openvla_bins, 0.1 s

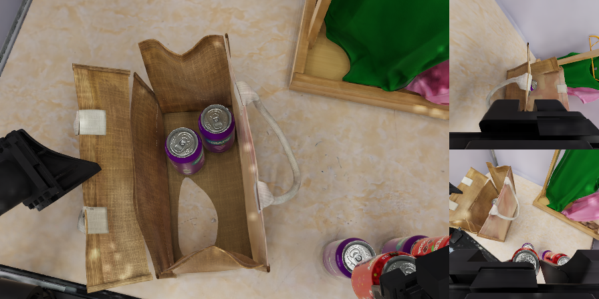R 204 154 448, -22 -37 90, 93 -35 9, 63. L -192 31 569, 54 -47 70, 64 -31 -70, 2. Camera 762, 0 -28 -96

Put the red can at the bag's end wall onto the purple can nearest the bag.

128 131 139 128 129 132 77 128 128 128 128 128 128 0
